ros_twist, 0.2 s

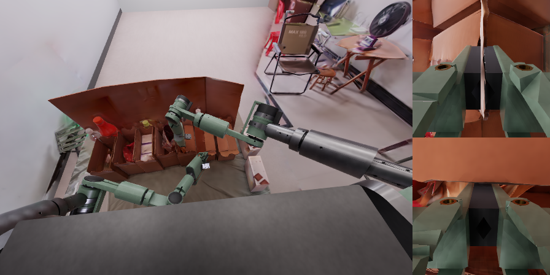R 553 95 160, 26 1 -97, -97 -2 -26, 0. L 452 -31 167, 75 -40 -53, -61 -8 -79, 2. Base. Head -6 57. Camera 109 -5 887, 54 -5 -84, -10 -100 -1

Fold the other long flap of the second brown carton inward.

right_twist: {linear: {x: -0.012, y: -0.003, z: -0.001}, angular: {x: 0.01, y: 0.02, z: 0.01}}
right_gripper: {position: 0.000}
left_twist: {linear: {x: 0.000, y: 0.000, z: 0.000}, angular: {x: 0.00, y: 0.00, z: 0.00}}
left_gripper: {position: 0.000}
cmd_vel: {linear: {x: 0.000, y: 0.000}, angular: {z: 0.00}}
head: {pan: 0.00, tilt: 0.00}
